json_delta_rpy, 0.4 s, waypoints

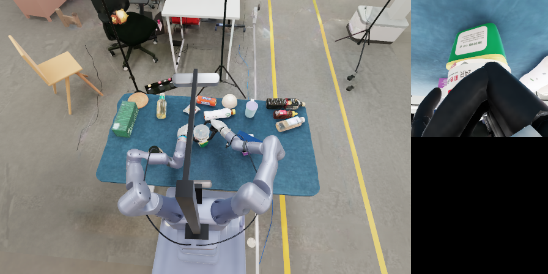R 502 -38 116, -19 81 -56, 97 23 0, 100, tips -25 72 137, -35 160 139, -32 79 89, -45 82 71, -59 81 57. L 488 29 117, 16 -70 -70, 97 22 0, 100, tips -1 72 139, 12 159 143, 18 81 91, 33 83 75, 50 82 65. Camera -190 -37 1274, 50 0 -87, 0 -100 0

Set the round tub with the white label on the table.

{"right": {"position": {"x": 0.3, "y": 0.2, "z": -3.2}, "rotation": {"roll": 0.0, "pitch": 0.0, "yaw": -0.5}, "grip": 0.64, "thumb": {"thumb_x": 1.4, "thumb_y": 9.4, "thumb_z": -5.5}, "index": {"index_x": -1.3, "index_y": -10.7, "index_z": 2.2}}, "left": {"position": {"x": -0.1, "y": -2.4, "z": -3.0}, "rotation": {"roll": -0.1, "pitch": 0.1, "yaw": -0.1}, "grip": 0.62, "thumb": {"thumb_x": -0.3, "thumb_y": 9.5, "thumb_z": -5.6}, "index": {"index_x": 0.8, "index_y": -10.1, "index_z": 2.2}}}
